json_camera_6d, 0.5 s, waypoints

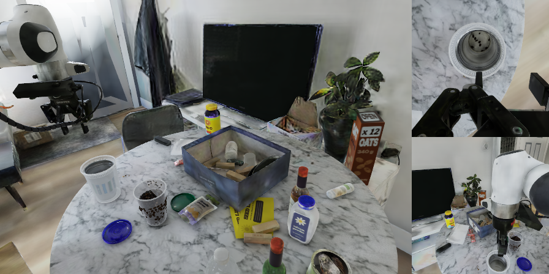R -410 -19 749, 7 88 47, -100 7 3, 60. Camera 579, -7 -88 -47
{"arm": {"position": [-0.410, -0.019, 0.749], "rotation": [0.009, 0.471, -0.882, -0.998, 0.066, 0.025], "gripper": 0.060}}

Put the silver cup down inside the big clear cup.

{"arm": {"position": [-0.410, -0.016, 0.752], "rotation": [0.007, 0.472, -0.882, -0.998, 0.053, 0.021], "gripper": 0.060}}
